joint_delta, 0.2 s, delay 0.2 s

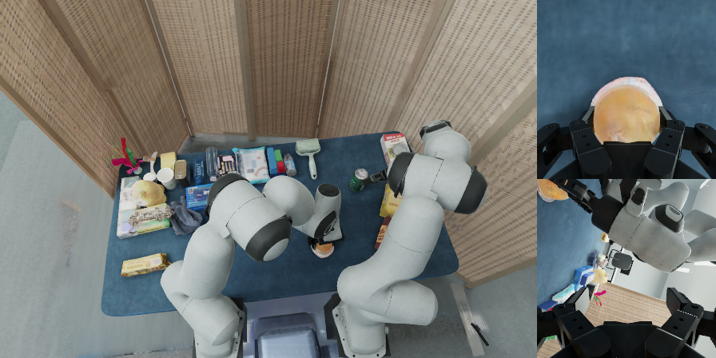R joints -18 34 -19 -108 51 58 48, 419 -309 233, -26 96 -5, -32 -4 95, 85. L joints -46 24 -9 -135 -18 151 88, 251 -153 22, -24 -4 -97, -16 99 0, 63. Camera -147 45 1253, 50 1 -87, -3 -100 -3

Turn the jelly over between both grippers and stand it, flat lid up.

R500500500500500500500501 L504462499490498473499460
